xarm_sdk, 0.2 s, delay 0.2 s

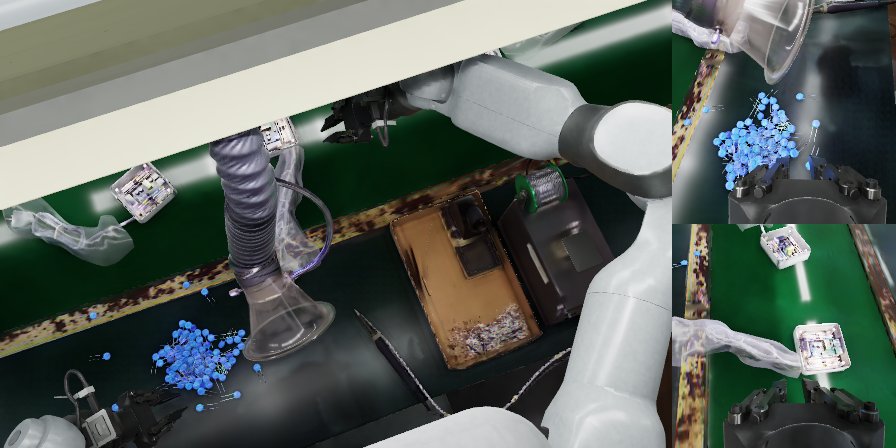R 619 -155 138, 21 47 -86, 98 -11 18, 20. L 269 225 88, 14 -51 -85, -98 -17 -6, 24. Camera 126 2 1327, 27 -10 -96, -34 -94 0
right.set_servo_cartesian([619.0, -155.2, 137.7, 168.2, -28.8, 89.1])
right.set_gripper_position(189)
left.set_servo_cartesian([269.0, 225.1, 87.7, -176.0, -31.7, -82.5])
left.set_gripper_position(225)

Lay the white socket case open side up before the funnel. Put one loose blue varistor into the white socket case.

right.set_servo_cartesian([648.7, -97.3, 76.3, 169.0, -25.8, 94.2])
right.set_gripper_position(181)
left.set_servo_cartesian([263.3, 179.5, 50.8, -178.7, -28.0, -92.7])
left.set_gripper_position(218)
